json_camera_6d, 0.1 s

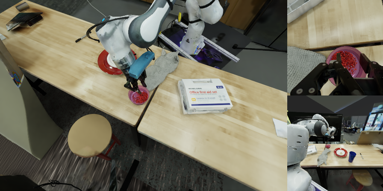R -9 -35 703, 38 63 68, -55 75 -38, 43. Camera 724, 1 -48 -88
{"arm": {"position": [-0.009, -0.035, 0.703], "rotation": [0.743, 0.225, -0.631, -0.548, 0.745, -0.380], "gripper": 0.043}}

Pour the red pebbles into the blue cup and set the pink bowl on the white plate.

{"arm": {"position": [-0.042, -0.010, 0.699], "rotation": [0.605, 0.287, -0.742, -0.661, 0.701, -0.267], "gripper": 0.043}}
